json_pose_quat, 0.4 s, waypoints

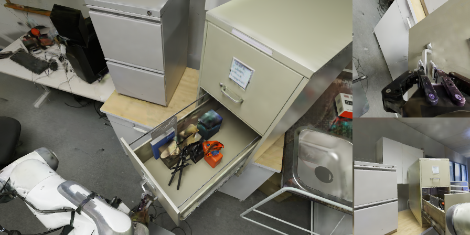R 243 -133 227, 76 31 -57, 64 -32 69, 12. Camera 98 -350 1105, 52 25 -81, 43 -90 -1
{"arm": {"position": [0.243, -0.133, 0.227], "rotation": [0.141, 0.680, 0.566, 0.444], "gripper": 0.012}}

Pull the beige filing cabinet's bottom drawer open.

{"arm": {"position": [0.211, -0.113, 0.224], "rotation": [0.128, 0.677, 0.571, 0.446], "gripper": 0.000}}
